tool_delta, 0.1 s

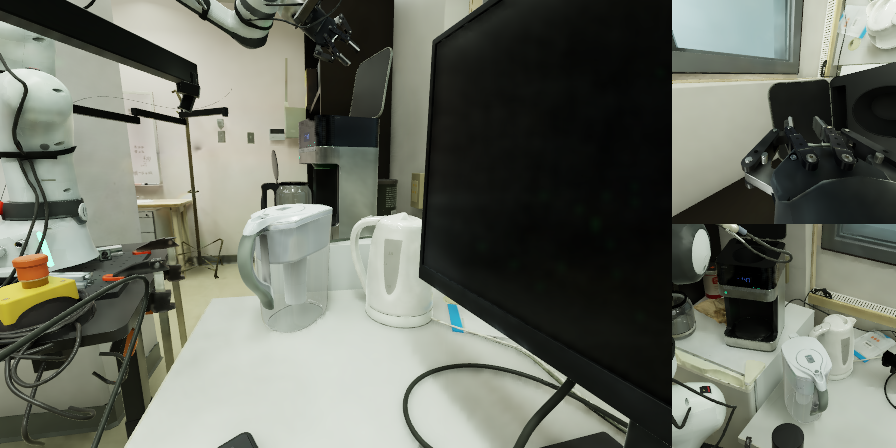R 45 -317 960, 79 59 15, -58 81 -11, 40. Camera 221, 0 19 98, 100 0 0

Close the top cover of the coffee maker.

R496500503500500500500
